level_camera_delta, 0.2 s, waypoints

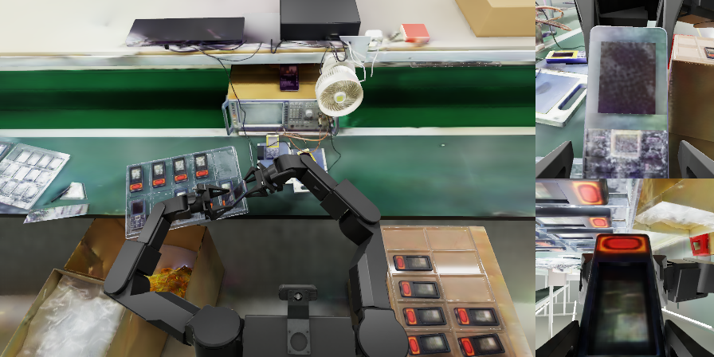R -102 962 613, -85 47 -21, 24 0 -97, 53. L -168 1003 596, 96 10 24, 25 -3 -97, 68. Camera 1860, -2 83 56, 100 3 0

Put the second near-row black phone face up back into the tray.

R500500500500500500489 L511492502503501499501
